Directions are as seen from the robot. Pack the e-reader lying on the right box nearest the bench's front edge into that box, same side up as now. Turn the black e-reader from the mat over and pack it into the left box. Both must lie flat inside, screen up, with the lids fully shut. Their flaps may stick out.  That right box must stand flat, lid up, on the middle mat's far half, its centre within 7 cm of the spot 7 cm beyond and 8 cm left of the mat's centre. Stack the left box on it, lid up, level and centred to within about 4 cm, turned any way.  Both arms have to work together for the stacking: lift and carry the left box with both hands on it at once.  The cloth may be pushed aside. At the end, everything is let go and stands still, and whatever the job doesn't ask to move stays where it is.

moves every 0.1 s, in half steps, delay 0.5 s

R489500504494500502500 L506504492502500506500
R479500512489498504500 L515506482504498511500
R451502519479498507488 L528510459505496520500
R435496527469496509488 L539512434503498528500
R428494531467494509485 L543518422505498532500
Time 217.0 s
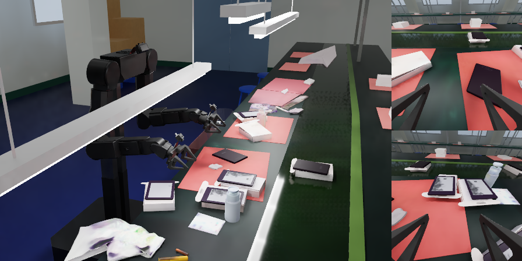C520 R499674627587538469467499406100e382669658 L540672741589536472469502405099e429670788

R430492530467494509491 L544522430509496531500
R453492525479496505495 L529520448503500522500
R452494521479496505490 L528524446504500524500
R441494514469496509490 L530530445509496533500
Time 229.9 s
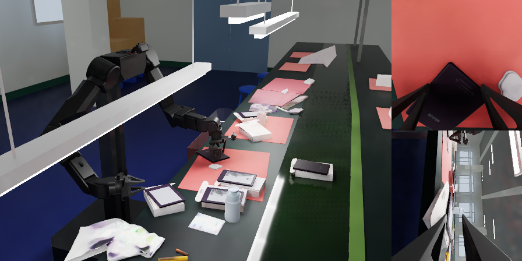C520 R450685601598501521501400500031e352635616 L535697703523597496476501403099e479656765

R491484530525530500500 L539456502502500489500
R493486530523530500500 L547462494500498487500
R496488531525530500500 L543486496499496490500
R498494530525528500500 L540500499499494492500
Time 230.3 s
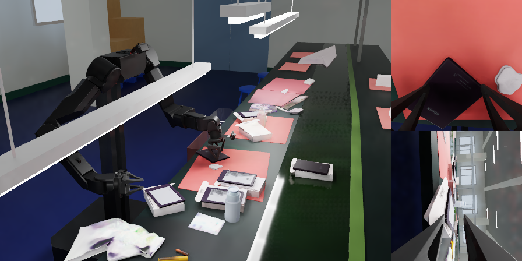C520 R448684601600503507504400491036e347633618 L532695702519598495477499403099e480656766

R500494523516516499500 L527506505501494497500e525480500
R498496520515516499500 L519504500e525480500
R494500513515522501500 L524498502506502492500
R495500523516520499500 L522504509505498496500
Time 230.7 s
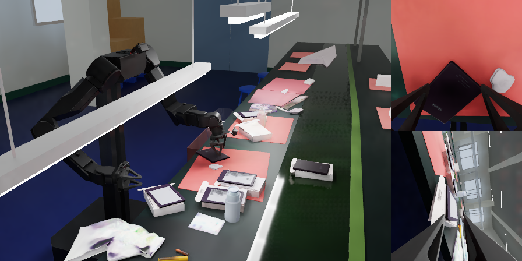C520 R446682605598507484503403475036e340633625 L536690702523597494478500402099e483653767

R496502520517518500500 L518504509
R498502518515518501500 L516500505
R498500518515516501500 L516498503e523482505
R498502520513512500500 L513496502e525478506
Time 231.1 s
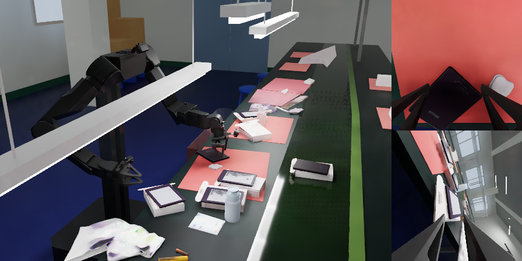C520 R446681608595510470499407464036e337635630 L538693701523597493480498402099e485652766

R497500516508510499500 L522490509506500492500
R498504511506506500500 L523486507504498492500
R499506511 L518488504
R498506507 L518488502
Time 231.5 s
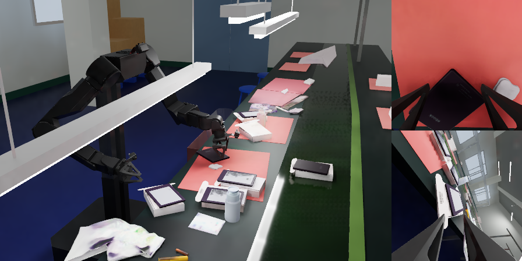C520 R445682611590515458495410456036e336637636 L538695702523597493481498402099e485652766

R498506507 L516492503
R498506507 L510498505
R498506507 L504500505
R499504504
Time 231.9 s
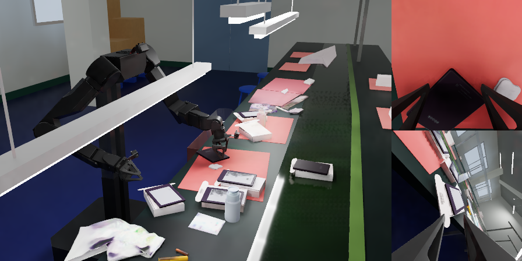C520 R445681612587517454491412453036e335639639 L539695702523597494480498402099e487650767

R499504503
hold
hold
hold
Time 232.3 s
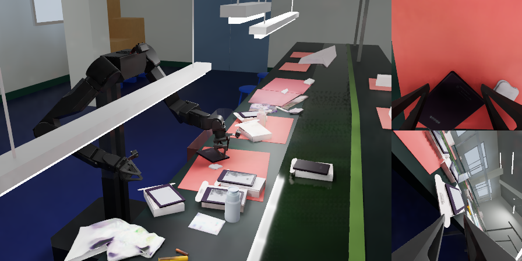C520 R444681612587517454491412452036e335639639 L540694702525597495481499402099e488649767

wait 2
R502506499494500502500
R502510499488498502500
R508522499476496504500
R509538495469498509500
R515544488467498509500 Le515486507
R517542488465498508500 Le520482508
R518542483465498510500 L505496502
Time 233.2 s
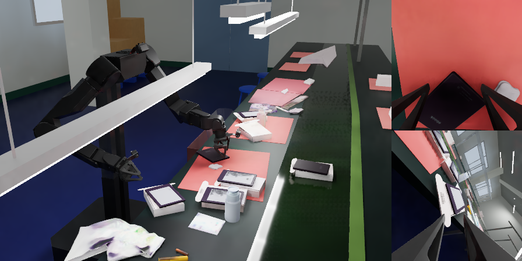C520 R444681613587516453491412454036e335639640 L541694702525597495481500402099e488649767

R522542484467498509500
R525530481475498507500 L495504498
R529526479483500506500 L495504498
R534512482489498504500 L496502499e517484507
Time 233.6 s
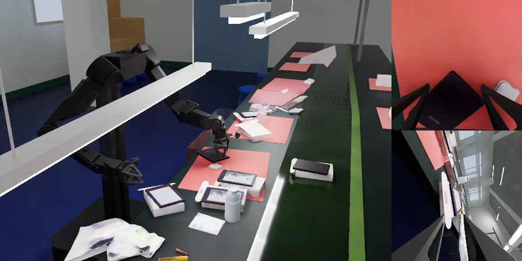C520 R446686613588509453496403475036e338644642 L540694702525597495481500402099e489648767

R538508481 L496504499e520480508
R536502481 L508494506
R531502481 L504492499
R523502486 L499498496
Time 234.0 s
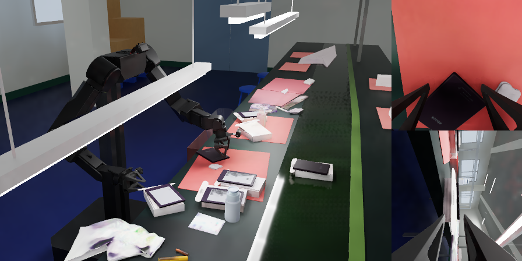C520 R449691610588503453501400496036e344649642 L541694703526597496481501402099e491647768

R518502490 L499498496
R510500492498500501494 Le518482504
R508500493498500501494 Le519480506
R508498493498498501483 L506496504
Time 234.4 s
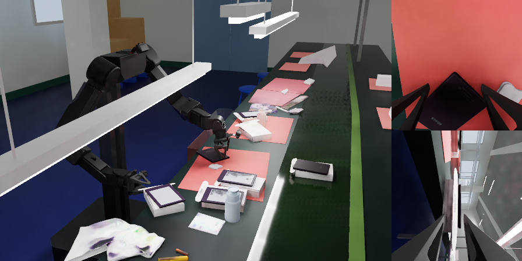C520 R455692608588503453502400498036e349651641 L541694703525597496481501402099e493645769

R508496493497498499487
R508494493497500499485 L496504499
R506498494498500501491
R503498497498498501491 L496508501e514486504
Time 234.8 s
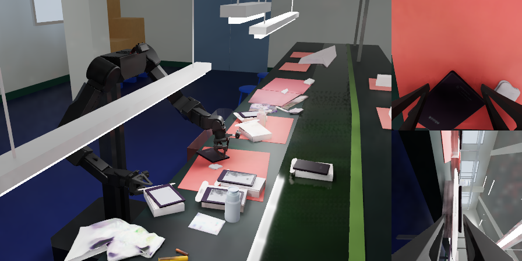C520 R456692607588503453502400498032e350652640 L540694702524597495481500402099e494644769

R501504496 L499510503e514484504
R496506493499490504500 L509510507504500499500
R492506490499484503500 L508516504
R485506486499480503500 L501522504501498504495
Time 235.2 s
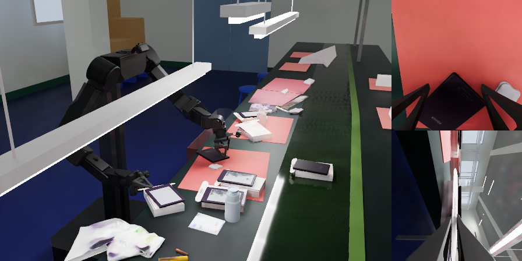C520 R457692607588502453501400499007e351652640 L541694702525597495481500402099e495643769

R482506485499478503499 L499528509504496505495
R481506481497478503499 L496524508503496503492
R480508479499478503499 L492522503501498504495
R482506479499478503499 L484520501
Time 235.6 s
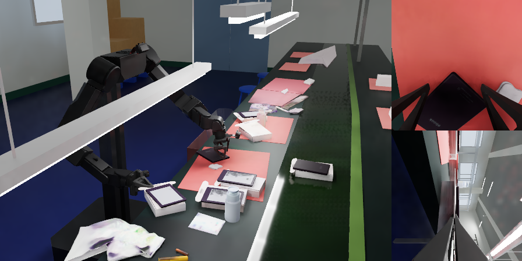C520 R458691606590501457501400499002e351651638 L541695702525597495481500402099e496641770

R482506479498478505499 L480520503
R485506475497480503499 L480516503
R488506472497480503499 L482512502
R490506472499480503499 L482512502e499500504
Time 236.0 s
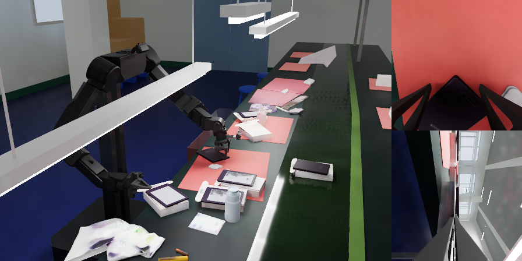C520 R456691605596501473500400499002e351647631 L542697703526596496481501402091e496642770

R490506470499480503499 L481512500e501498504
R491506474497484503499 L484510501
R493506473497486503499 L485510501
R491506480499492503499 L487510500
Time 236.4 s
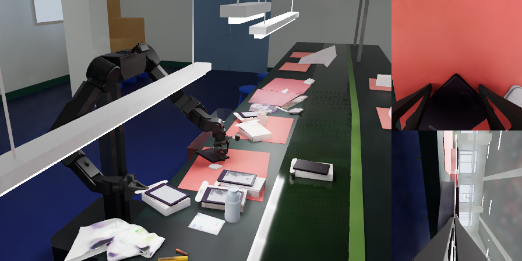C520 R454691603600501491501400499002e351643624 L540699704525597496482501402090e495642770

R493506481497498503499 L490510501
R494506487499500503514 L490510501
R494506487499500503509 L490510501
R494504489499502503506 L490510501
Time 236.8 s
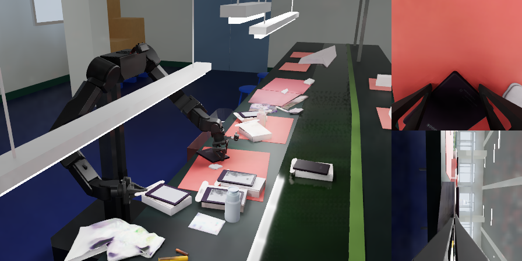C520 R453691600600501507501400499002e355641619 L539699704526597496482500402090e496642770

R499496492 L490510501
L490510501
L490510501
R492500501499498498514 L490510501
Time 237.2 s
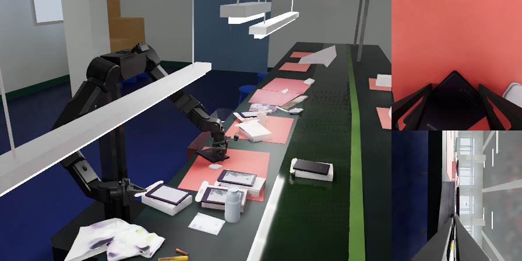C520 R452692598600502510502400499008e356640618 L539699704526597496482500402090e496642770

R487500500500500500514 L490510501
R468502494501502502508 L488510502
R450498496 L484510503
R443492494500502506500 L480512503
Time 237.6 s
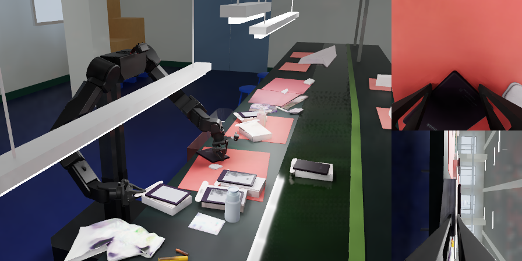C520 R452692597600503509503400500011e356640618 L539699704526597496482500402090e496642770

R448482490501506510500 L478512503500500500500
R473454496504506518500 L476512504
R497436503505506526500 L474512505e497504510
R528424514505500526496 L475514507e499502509
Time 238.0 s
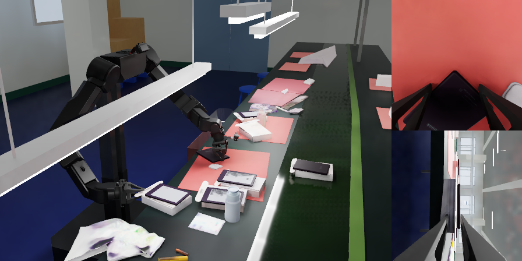C520 R449692597599502510502400500024e354638617 L539699704526597496482500402090e496642770

R549428515507500525500 L475514507
R566436513508502525495 L477512506
R568446514507502527500 L475512508
R571456509505504528500 L475512508
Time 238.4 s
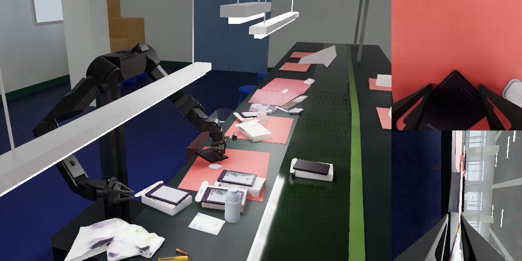C520 R438692594598518502518402496024e347628614 L537699704527596495482500402090e495643771

R578458505507504525500 L477512508502500499500
R582462499507502525500 L478512510
R576476499507504527500 L478512510
R574482494507506527494 L478512510
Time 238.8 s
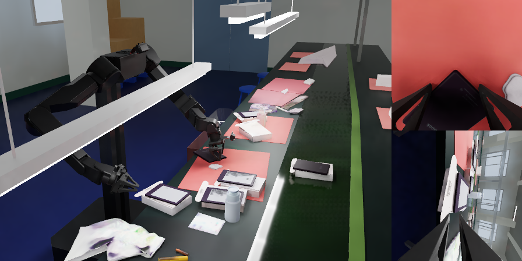C520 R445684592590543498543410489018e349610602 L534699704527596495482500402090e495642772

R574484494507506527494 L478512510
R576486487507508527500 L478514510
R573498485510512528500 L478514510
R574502487510512530500 L476514510
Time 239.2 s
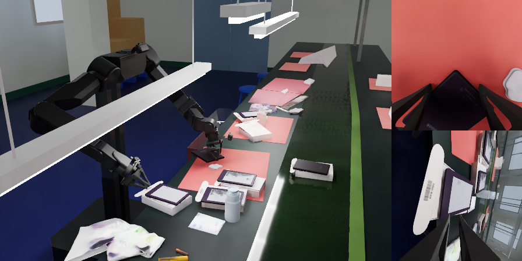C520 R457681589576565495563425481017e359604594 L531699704527596495482500402090e494643773

R575502485510512530500 L476514510502500499500
R579500483510512528500 L476514510
R575504485510512530500 L476514510
R568512489510512530500 L476512510
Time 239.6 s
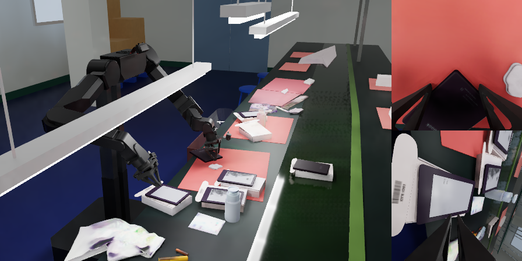C520 R469679586556583494579444474011e373608591 L529699705528596495482500402091e494644774

R561516492509512526500 L479512512
R543520496508510523500e596476507 L482512510
R531522498507506519495e580468504 L486512509
R519522493503504520495 L486512509
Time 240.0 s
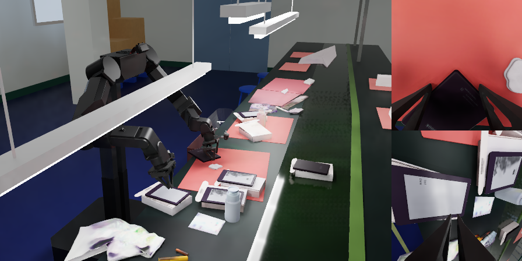C520 R481679582533594495588468466011e395616591 L527699705529596495482500402091e493645774

R521522499503506516500 L486512509
R525520512504502511505 L486512509
R520516508501502510505e553474511 L489512510
R515508506502500506505e538474506 L488514508
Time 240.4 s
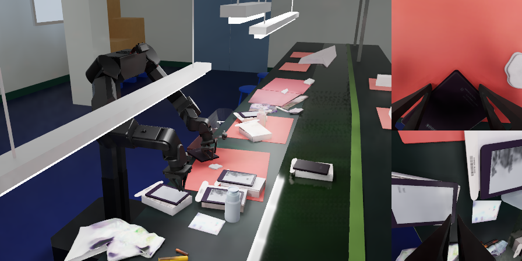C520 R491681580515599499590486458009e416615593 L525699705529596495482500402091e492645775

R509508501499500509500 L491512510
R511514507501500510500 L491512510
R518518515503500509500 L491512510
R517508513 L491512510
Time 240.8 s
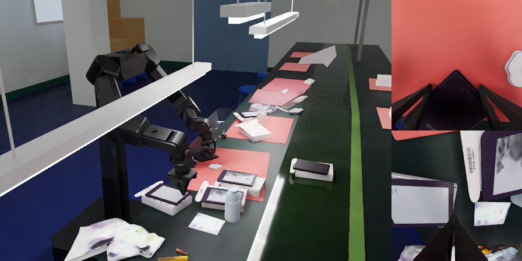C520 R493684578505600501589496455001e426611594 L524699706529596495482500402091e492645775

R511502509e519490506 L491512510
R508500506e511490502 L493512509
R508498504 L493512509
R510496505 L493512509
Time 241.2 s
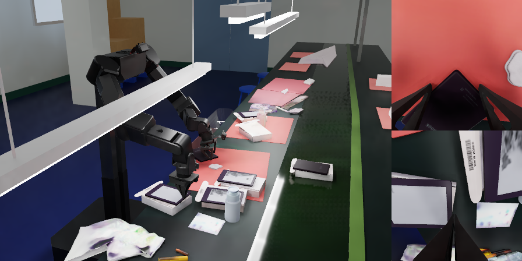C520 R493687577499600503588502453001e433607595 L524699706529596495482500402091e492645775

R508498506 L492512507
R507498502 L492512507
R505498502 L492512507
R506498504 L492512507
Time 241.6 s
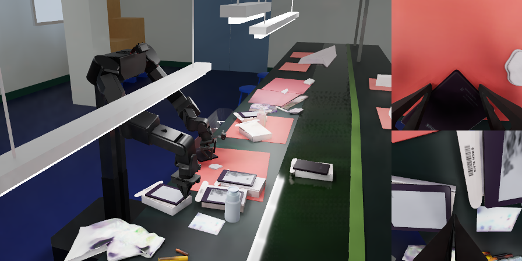C520 R494688579497600503588504453001e436606597 L524699706529596494482500402091e492646775

R504500505 L492512507
R504500505 L492512507
R504500505 L492510507
R504500505 L490510508
R504500505 L492512507
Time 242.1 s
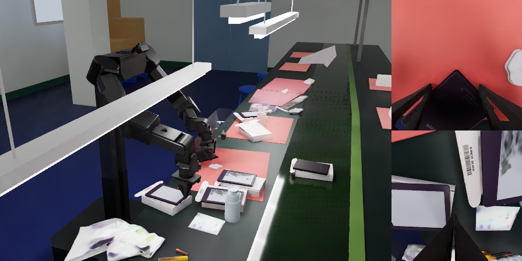C520 R494687578497600503588503453001e436606597 L524699706529596494482500402091e492646775

R503500503 L493512509
L493512509
L492512507
L492512507
L492512507
R500502500 L496510506
R500504500 L498508507
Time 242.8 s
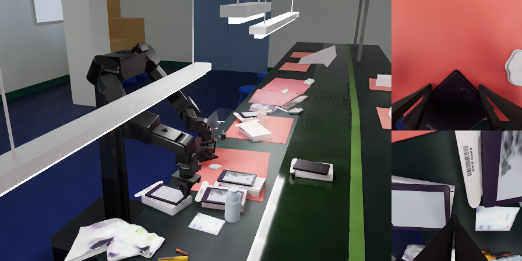C520 R495687579497600503588503453001e437606597 L524699706529596494482500402091e492646775

R501510502500502500500 L506500504500500500508
R501516502 L514494504500500500508
R497520503499504503500 L519478506501498496507
R491522499498504505500 L527464510499498492500
R489518499e504494501 L534444526497502484496
R485516501e501492497 L540426541492502477500
R482508489 L534434533493502481500
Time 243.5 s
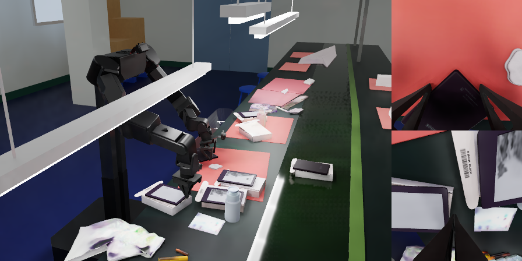C520 R496688579499600503588502453001e437606597 L523699705528596494481500402095e492645776

R488500489 L533444533492504482490
R487498494 L535448541489506481490
R485500494 L538446561488506479495
R485500494 L536458555492500484500
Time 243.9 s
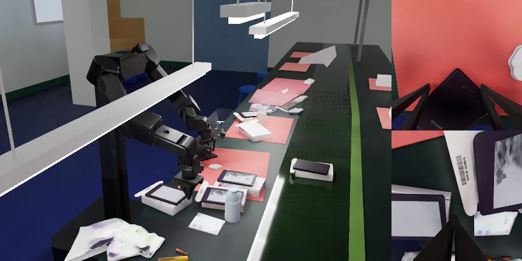C520 R497690581499600503588502452001e439606598 L523696710530595495480501402096e493644780

R479504495 L533464546491502486492
R475506496 L538462544487504481492
R473508496e478494486 L541466570489502481495
R477506495e485488488 L536474555495498487500
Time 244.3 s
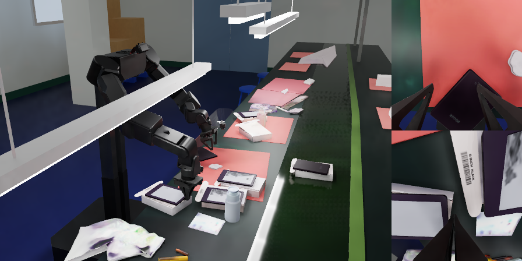C520 R496691581497600501588503453001e439606598 L527689719538592490476500403084e492641791

R469506485496500506500 L540468548495498485491
R477500489 L542464543489504481491
R476502491 L546466573491502480495
R478504493 L537476564495498485500
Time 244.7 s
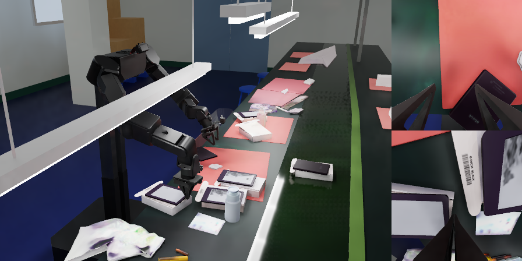C520 R496690582499600502588502452001e437606597 L530688730544588484471498404076e487640805

R475508496 L538470550492498484492
R474508498 L543466546489504481492
R472508499e481494488 L546470577495502479495
R475510496e486490490 L543472563499496484500
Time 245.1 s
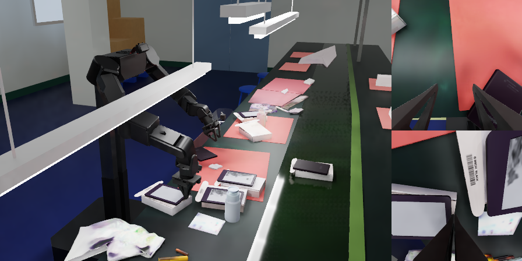C520 R495690582498600501588502452001e436605596 L533687741550584480467496406067e482637817

R470508487496498506500 L542472555497498486491
R478500491 L547472556492502482491
R476502491 L552478594497498480500e466462548
R478504493 L548484579501494485500e475474532
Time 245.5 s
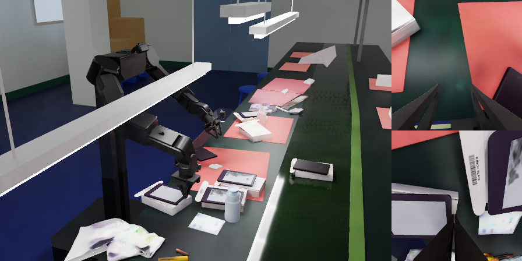C520 R494690583499600502587502451001e434605596 L535687751555579474463495407059e475632827

R480508496 L546480567497494486492
R478508497 L547474562492502482492
R475510496e489490493 L553476594499500479495
R477510495e491490493 L547484581504494486500
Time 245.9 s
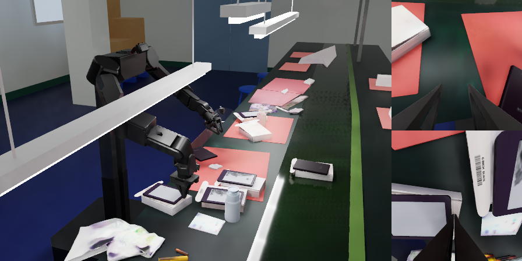C520 R493690583498600501588502452001e433605595 L538685760559574467458493409050e470626836

R473506488498498505500 L547478568499496485491
R482502489 L547472564493502481491
R481502488 L552478594498498482495
R487502492 L549480580501494485500
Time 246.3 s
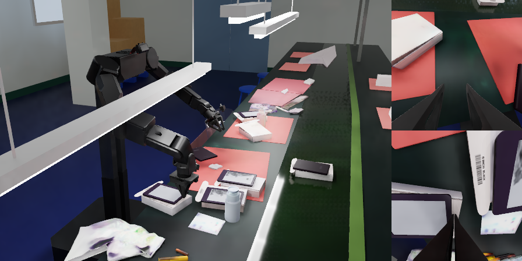C520 R493690583499600502587501451001e432604594 L541685771563568462455493411042e466621842

R490502497 L550480572500496483491e492490507
R494504500 L550476565493502481491
R496504499e506492500 L557482592497498480495
R496504499e506490500 L552484577501494485500
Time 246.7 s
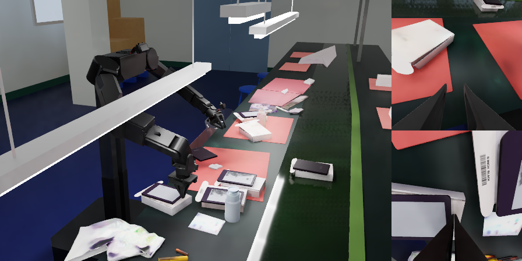C520 R491690583499600502587502452001e432603594 L544685782566563458451493413033e463615846

R495500498 L563486571501494485490
L575484559495502479490
L588490571496498476495
L568494557499494484500
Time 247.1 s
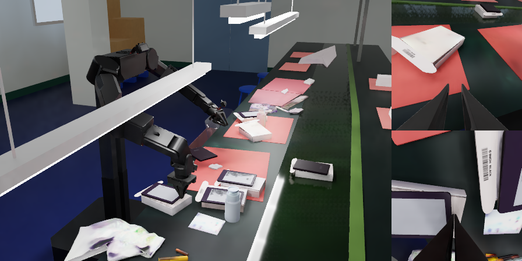C520 R490690583499600502587502451001e431603593 L548685793569556454448493415023e462612848

L557504544499494492500
L557502523499498490500
L565496522496494489500
L551496520497496491500
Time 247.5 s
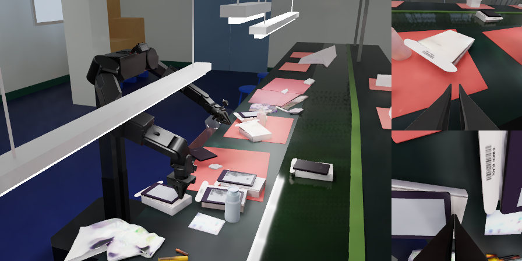C520 R490691582498600501587502452001e432602593 L555686804571549450445496417013e464613846

L546496524499496492500
L541494515500496494500
Re509490501 L539490510500494494500
Re509490501 L535490503498498494500
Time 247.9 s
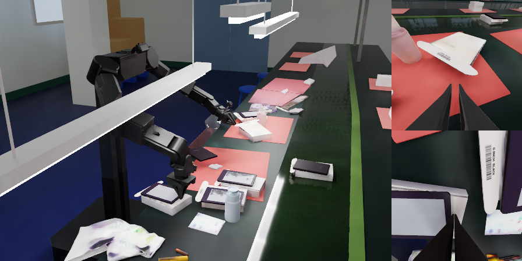C520 R489691582498600502587502451001e431602593 L563689810573545449444497417013e469618841

L532490500498498494500
R505498502 L537488502498496494500
R506498504 L530488500498498494500
R504500505 L530486502498496494500
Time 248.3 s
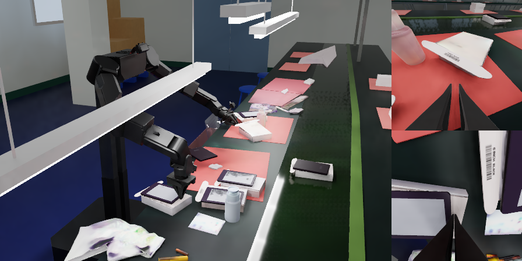C520 R489691582498600502587502451001e432602593 L568692813574544450445498417013e474620837

R505500502 L523484500498498494500
L521482499498498494500
L522480497498498494500
L521478495498498494500
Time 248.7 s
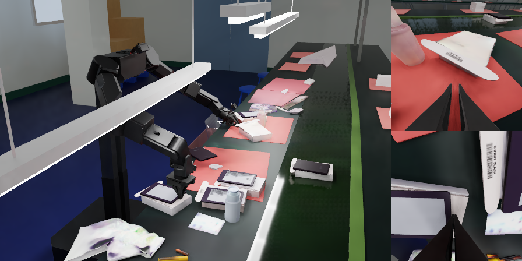C520 R489691582498600502587503451001e432601593 L570694813574544449444498417013e477621834

L521478495498498494500
L518482496498500494500
L511488496
L507494502
